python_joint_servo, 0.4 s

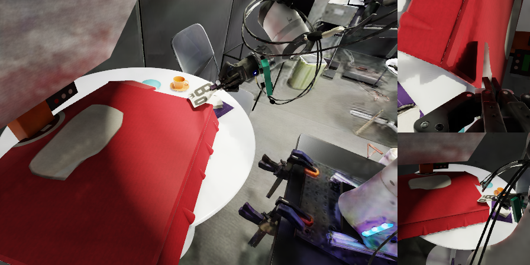R joints -32 21 -3 -128 81 116 -55, 548 -147 159, 58 66 -48, 31 37 88, 2. Camera 327 446 526, 29 -67 -69, -87 -48 10
arm.servo_j([-0.560, 0.366, -0.053, -2.230, 1.405, 2.032, -0.963])
arm.gripper.move(0.002)

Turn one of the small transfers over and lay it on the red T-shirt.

arm.servo_j([-0.446, 0.243, -0.013, -2.305, 1.392, 2.149, -0.496])
arm.gripper.move(0.000)
